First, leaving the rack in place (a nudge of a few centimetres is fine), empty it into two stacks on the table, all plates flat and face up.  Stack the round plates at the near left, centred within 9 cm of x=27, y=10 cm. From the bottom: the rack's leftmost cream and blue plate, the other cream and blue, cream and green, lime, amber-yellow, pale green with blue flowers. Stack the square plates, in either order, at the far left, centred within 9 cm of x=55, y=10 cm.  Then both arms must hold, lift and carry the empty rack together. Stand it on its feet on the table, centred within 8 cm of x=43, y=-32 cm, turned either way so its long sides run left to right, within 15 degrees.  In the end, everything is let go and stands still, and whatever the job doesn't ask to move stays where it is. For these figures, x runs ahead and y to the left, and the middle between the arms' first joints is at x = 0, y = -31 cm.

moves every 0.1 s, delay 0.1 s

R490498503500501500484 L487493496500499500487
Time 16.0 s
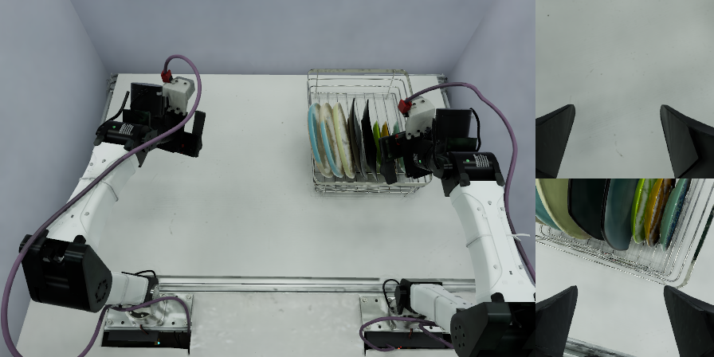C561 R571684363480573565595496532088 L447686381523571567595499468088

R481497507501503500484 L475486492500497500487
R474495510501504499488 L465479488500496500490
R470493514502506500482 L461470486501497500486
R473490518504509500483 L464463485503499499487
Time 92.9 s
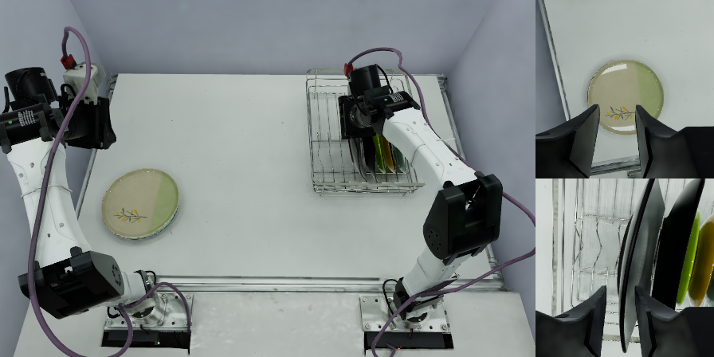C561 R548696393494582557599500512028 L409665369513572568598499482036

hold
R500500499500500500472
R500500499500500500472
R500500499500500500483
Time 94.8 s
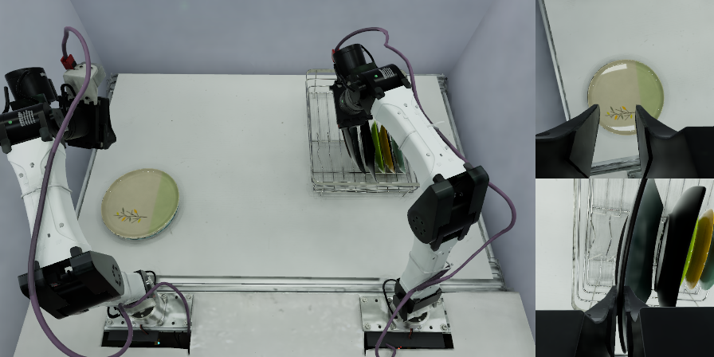C561 R540684392499586551599494514006 L409665369513572568598499482036

R499475500507504499496
R505480503506504501496
R504479505507504501496
R503478507508503501496
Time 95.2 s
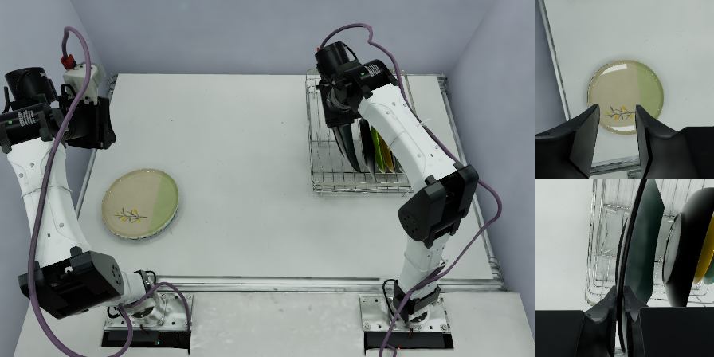C561 R536682390500586550598491515006 L409665369513572568598499482036

R503478508508503501496
R503480507507502500496
R503484506506502500496
R504491503504501499496
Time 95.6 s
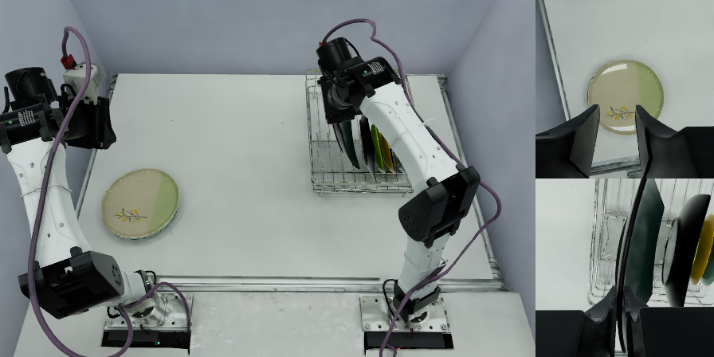C561 R536678392500584555599492513006 L409665369513572568598499482036

R503496501
R502497500
R501498500
R500498499
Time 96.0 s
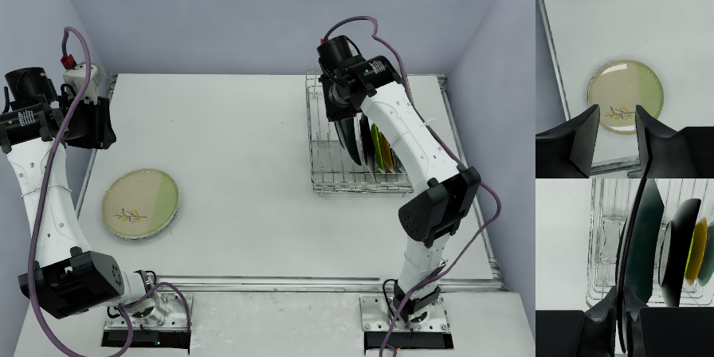C561 R536677392501583555599491512006 L409665369513572568598499482036

R500498499
R500498499
R500498499
hold
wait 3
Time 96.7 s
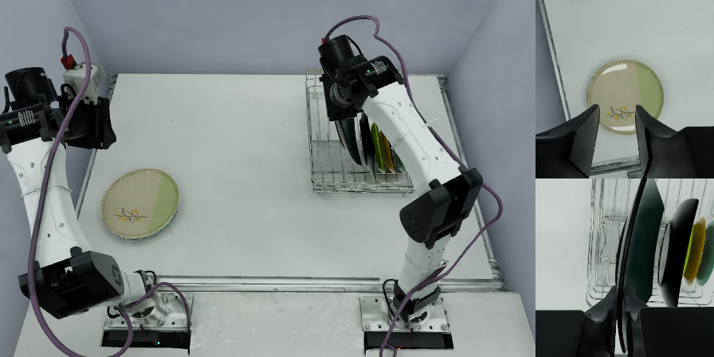C561 R536676392501583556599491512006 L409665369513572568598499482036

R499502501
R499502501
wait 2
R493496499500493496496
R487490497501487491496
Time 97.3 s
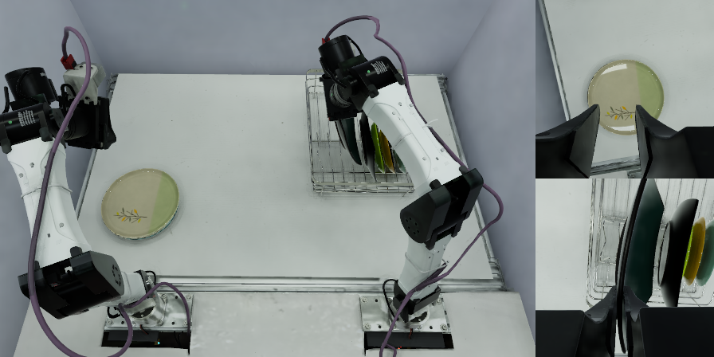C561 R536676392501583556599491512006 L409665369513572568598499482036

R479486497502481487496
R472484499503478485496
R465492501502476484496
R465502503501476482496
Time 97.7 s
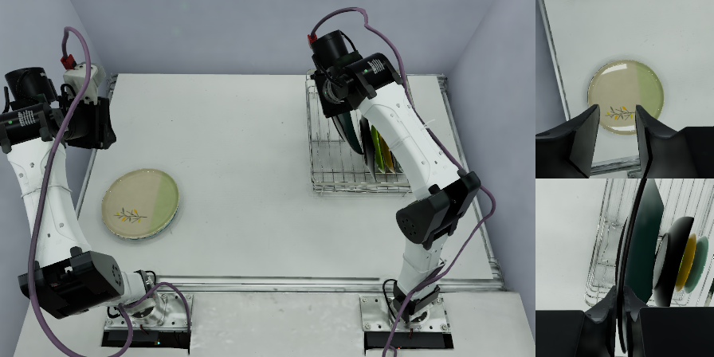C561 R531669391498579561595483526006 L409665369513572568598499482036

R465510504501477481496
R464511506502477481496
R462511508504477482496
R459509511506476483496
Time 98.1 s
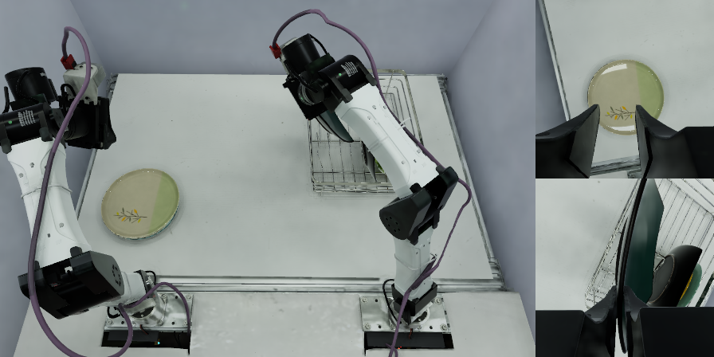C561 R520670391494578562583469546006 L409665369513572568598499482036

R457511512508476485496
R454511516511476487496
R452513518513476489496
R450518519513476490496
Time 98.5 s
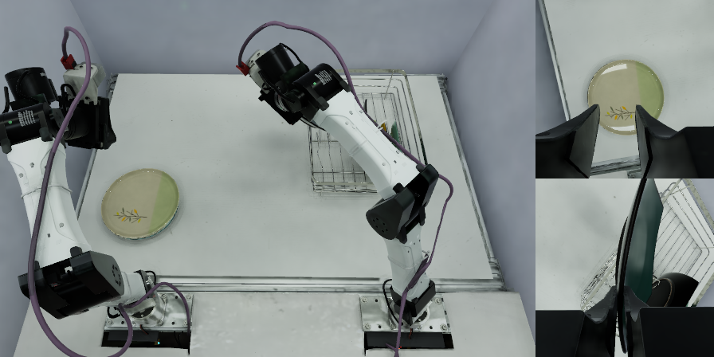C561 R508672391488575565566458562006 L409665369513572568598499482036

R450524519513475490496
R448524519514475492496
R459518518511481495496
R456516516511480497496
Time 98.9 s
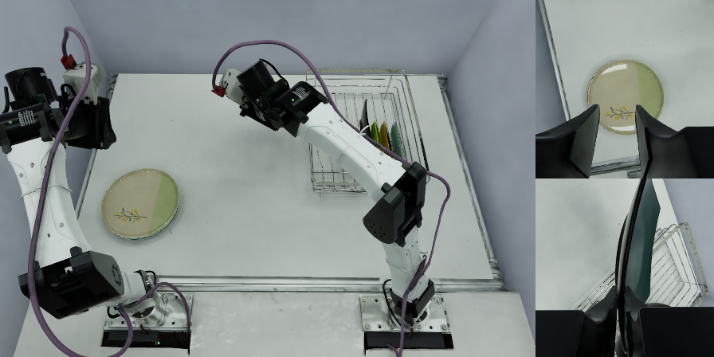C561 R497681394480571568544445571006 L409665369513572568598499482036

R452515516512479499496
R457514514511482499496
R452520511510479499496
R447521511511477500496
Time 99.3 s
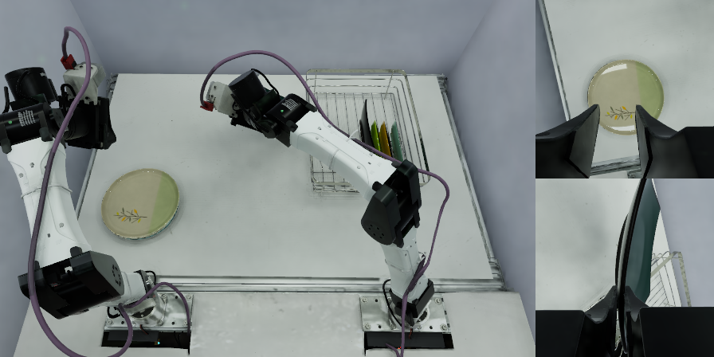C561 R491684397473567569534439572006 L409665369513572568598499482036

R453517511510480501496
R449521512511479501496
R446522512511477502496
R452517510511480503496
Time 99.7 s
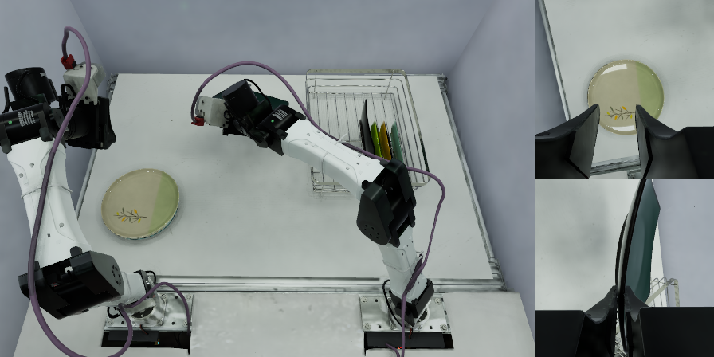C561 R482691399463563568518433572006 L409665369513572568598499482036

R447519510511478503496
R444518509512476503496
R448512509512479504496
R445514508513477505496
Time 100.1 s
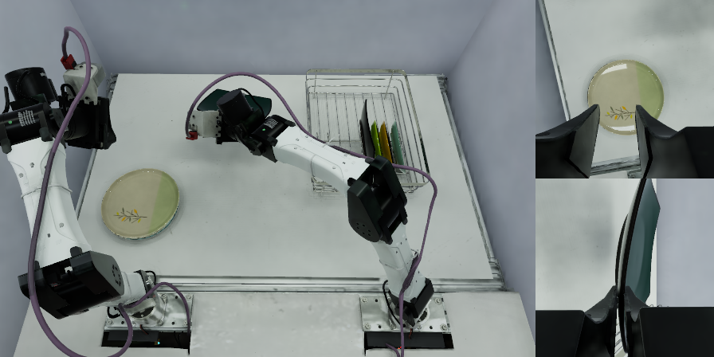C561 R473698401453560565505429570006 L409665369513572568598499482036

R443514507513475505496
R449508506512478505496
R445510507513476506496
R442509507514475506496
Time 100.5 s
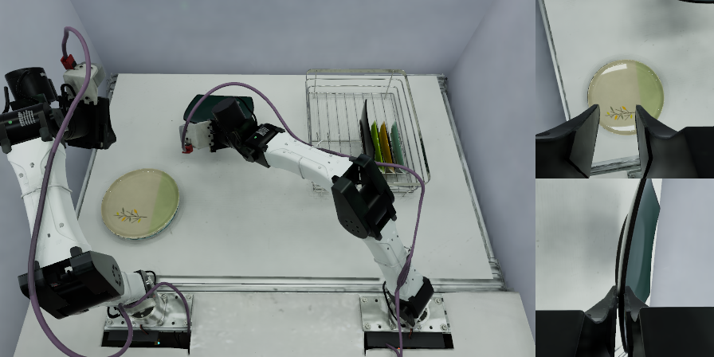C561 R466706403446559560494426567006 L409665369513572568598499482036

R446498507514478508496
R441493508516475509496
R438488508517473511496
R444478508516477512496
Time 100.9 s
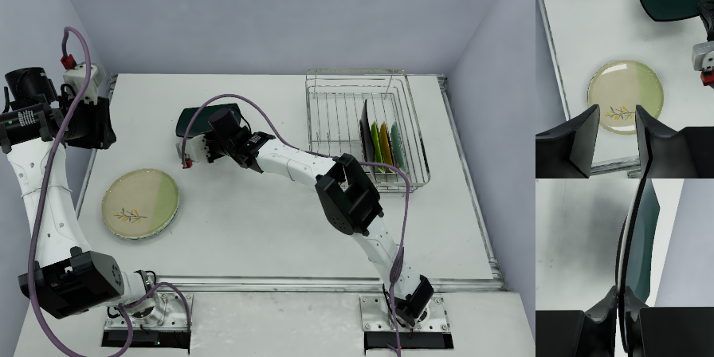C561 R458717404439560553480425563006 L409665369513572568598499482036

R443480508517475513496
R447484506517474511496
R452482506516477511496
R454485504515476511496
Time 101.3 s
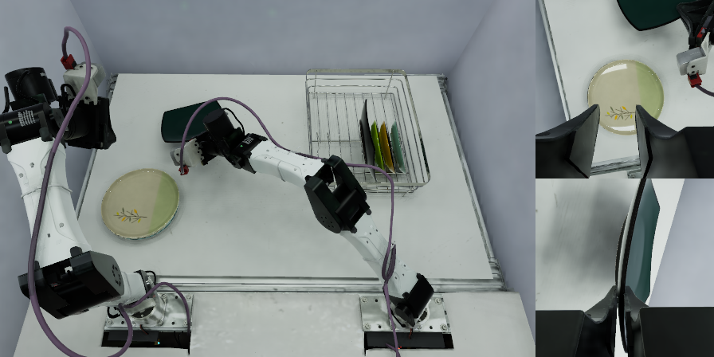C561 R447721406429554545470419551006 L409665369513572568598499482036

R460486501514477511496
R462483502514478511496
R467480502513480511496
R471478504513481511496
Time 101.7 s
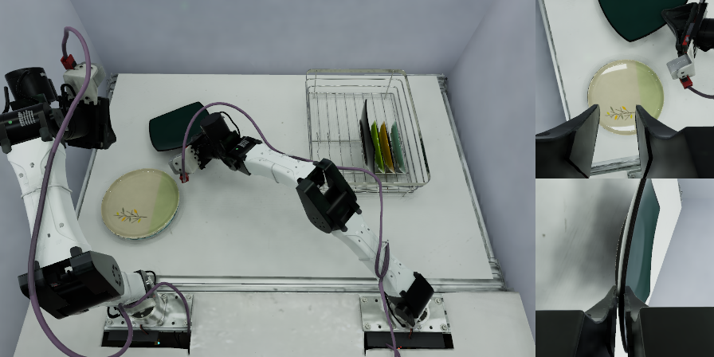C561 R442726406424553537464418544006 L409665369513572568598499482036

R475477504512482511496
R477477504512483511496
R479480502511483511496
R479483501511483511496
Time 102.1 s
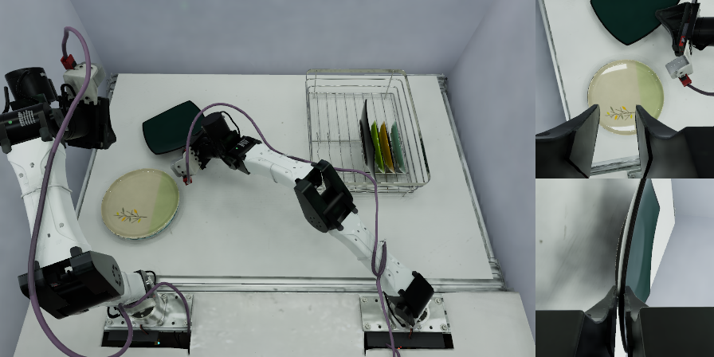C561 R440728407420551533461415536006 L409665369513572568598499482036

R478483499510483511496
R478479499509485511496
R479474499509487511496
R480471498508489511496
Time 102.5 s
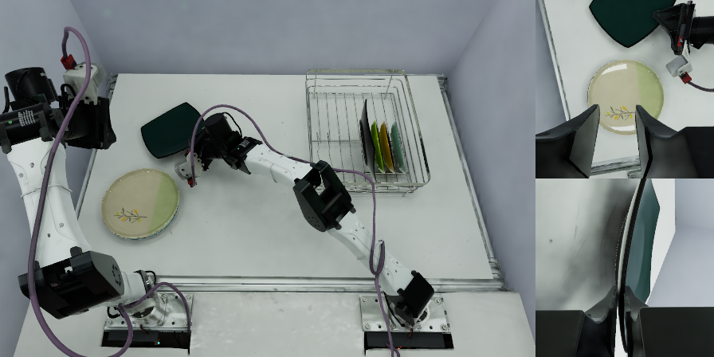C561 R439731408419550529458415532006 L409665369513572568598499482036

R482472498507490511496
R483474497506490511496
R483474497506490511496
R484475497506491510496
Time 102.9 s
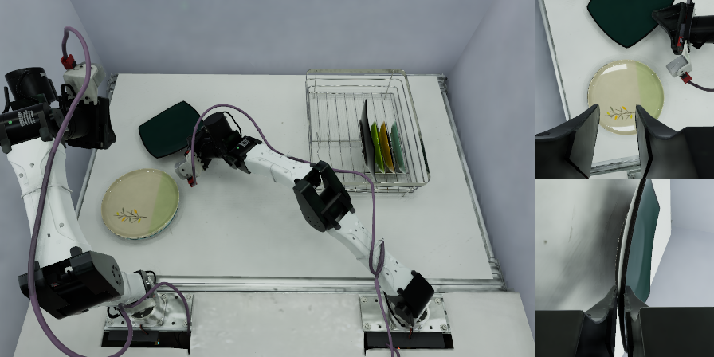C561 R438730408417549527459414529006 L409665369513572568598499482036

R486477498505493509496
R489481499504495508496
R493488499503497505496
R497495499501498503496
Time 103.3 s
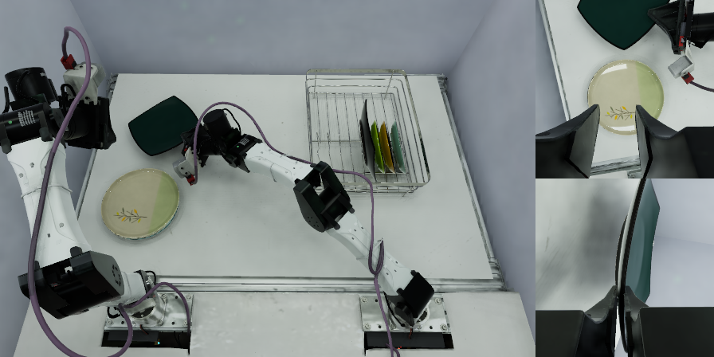C561 R434724408412542524463410523006 L409665369513572568598499482036

hold
R501505500
R502506501
R502506501
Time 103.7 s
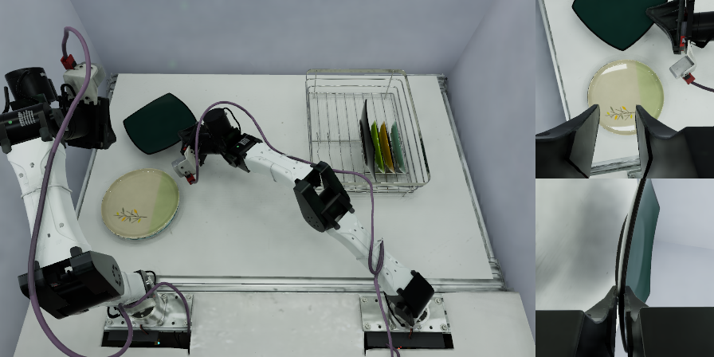C561 R433723407411539523465409521006 L409665369513572568598499482036

R502504501
R502502501
hold
hold
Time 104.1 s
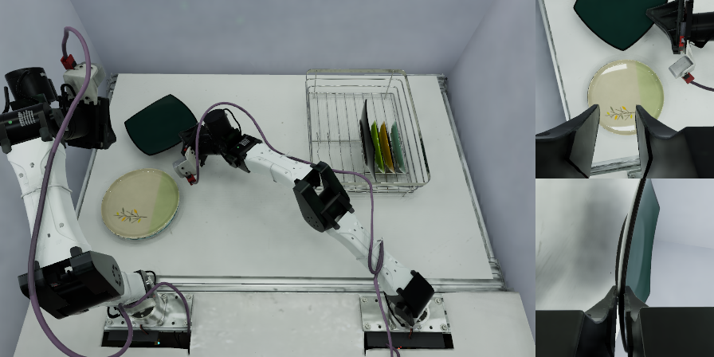C561 R434724408411540523465409522006 L409665369513572568598499482036

hold
R501508500495501498496
R501516500490502498496
R501516500491502498496
R502523498492501498496
R503527497494501497496
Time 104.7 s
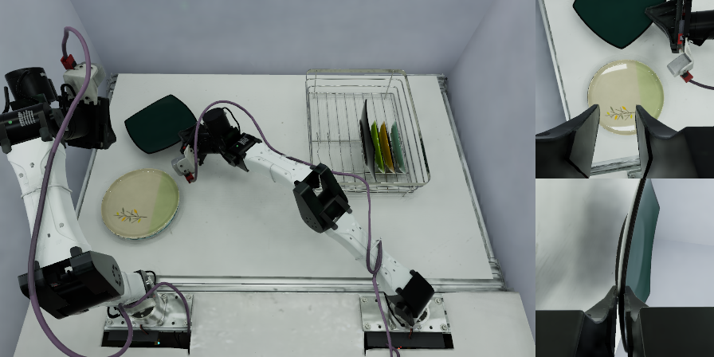C561 R433725408411540523466410526006 L409665369513572568598499482036

R502526497495500498496
R502522497496500498496
R501520497497500499496
R501517497
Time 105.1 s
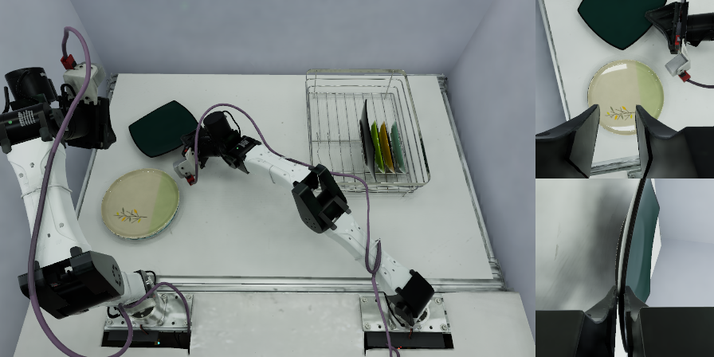C561 R434730408412543522464411529006 L409665369513572568598499482036

R501516498
R501519498
R501522497
R501524497
